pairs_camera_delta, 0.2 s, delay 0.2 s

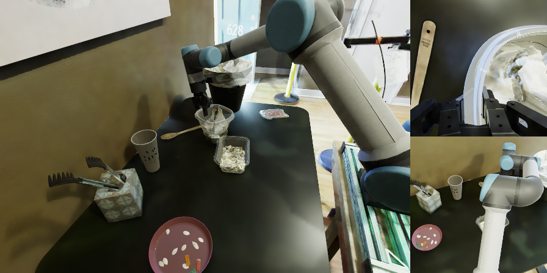R -3 -117 977, 22 88 42, 63 20 -75, 8. Camera 627, -6 -80 -60

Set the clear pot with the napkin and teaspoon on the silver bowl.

position x=+0 y=+5 z=+4 grip=-8
